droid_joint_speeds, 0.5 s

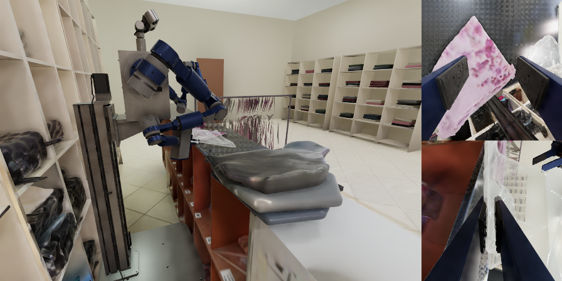R joints -39 119 -74 -129 -25 135 32, 208 -102 46, 69 68 -27, 19 19 96, 7. L joints -133 -81 125 -128 -60 119 -66, 376 176 157, 12 -45 -89, -22 -88 42, 56. Camera -55 -997 320, 34 90 -28, 94 -35 0

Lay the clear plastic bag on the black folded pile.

[0.00, 0.00, 0.00, 0.00, 0.00, 0.00, 0.00, 1.00, 0.12, 0.35, -0.03, -0.03, -0.24, 0.03, -0.42, 0.35]
